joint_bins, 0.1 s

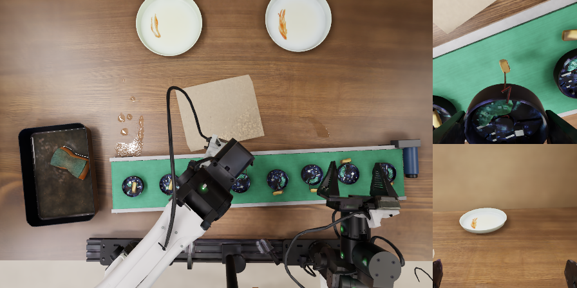R joints -8 1 0 -2 -6 1, 246 -265 185, 100 -4 -5, -4 -100 -1, 94. L joints -43 96 70 -65 0 -25, 212 51 105, -1 0 -100, -30 -95 0, 56. Camera 288 32 749, 1 0 -100, 0 -100 0

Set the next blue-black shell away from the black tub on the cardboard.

128 128 128 128 128 128 255 133 139 141 125 128 168 123
